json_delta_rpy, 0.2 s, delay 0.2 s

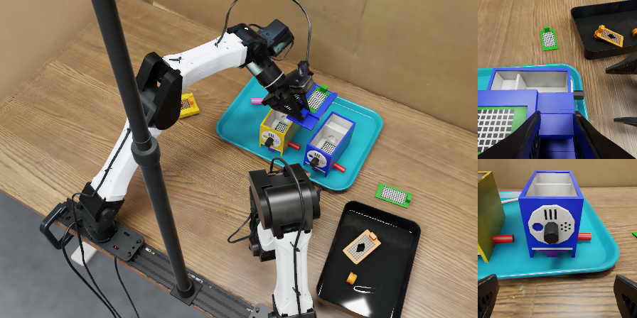R 343 -101 64, 96 -9 -27, -9 -100 0, 89. L 452 -35 180, -5 -80 -60, -100 5 1, 26. Camera -259 -285 1067, 48 29 -83, 51 -86 -1

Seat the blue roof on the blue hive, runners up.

{"left": {"position": {"x": 1.7, "y": -0.5, "z": -3.4}, "rotation": {"roll": 0.2, "pitch": -0.3, "yaw": 0.3}, "grip": 0.00}}
